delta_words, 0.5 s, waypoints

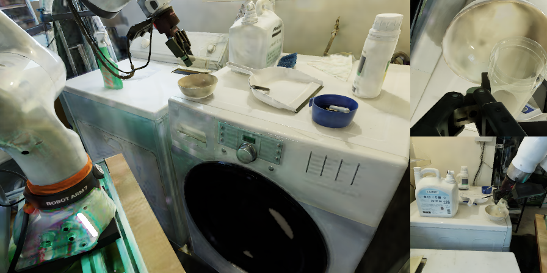R -67 228 794, 44 89 -8, 18 0 98, 44. Camera 347, -4 56 83, 100 7 0

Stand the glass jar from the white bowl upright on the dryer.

R left 56 up 23 away 112 tipaway 8 cw 8 tipleft 32 close 40
